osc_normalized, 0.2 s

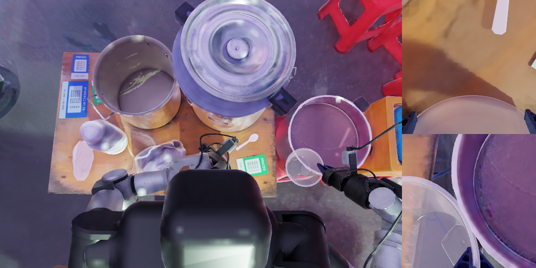R 200 -446 112, 54 33 -78, 12 -94 -32, 3. L 240 -85 17, 30 -31 -90, -72 -69 0, 91. Camera 126 -6 1151, 18 0 -98, 0 -100 0

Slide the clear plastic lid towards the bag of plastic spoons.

[0.000, 0.000, 0.000, 0.000, 0.000, 0.000, 1.00, -0.059, 0.040, 0.002, 0.000, 0.001, 0.000, -0.77]
